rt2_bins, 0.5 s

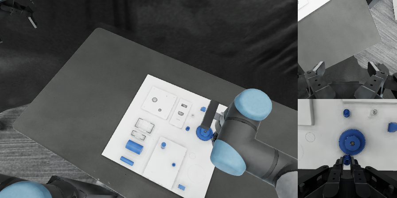R 434 -139 51, 0 0 -100, 100 0 0, 14. L 351 469 363, -1 0 -100, -87 50 1, 85. Camera 154 -10 766, 39 19 -90, 44 -90 0

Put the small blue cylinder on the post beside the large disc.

0 128 128 124 128 128 128 255 128 128 128 128 128 128 1
